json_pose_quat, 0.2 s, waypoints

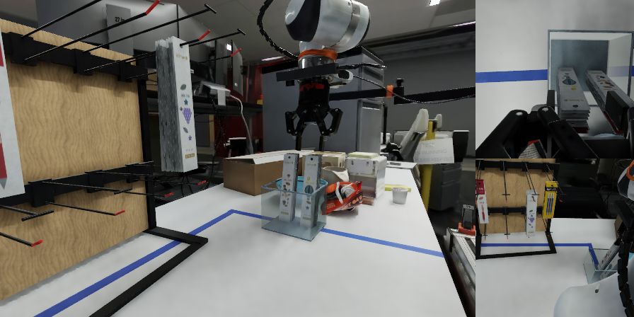R 369 -209 208, 0 20 -98, 100 -6 -1, 53. Camera 191 398 267, 54 -83 -13, -84 -54 -2
{"arm": {"position": [0.369, -0.209, 0.208], "rotation": [0.071, -0.724, -0.683, -0.068], "gripper": 0.053}}

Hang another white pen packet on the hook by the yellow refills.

{"arm": {"position": [0.367, -0.206, 0.208], "rotation": [0.072, -0.726, -0.680, -0.071]}}
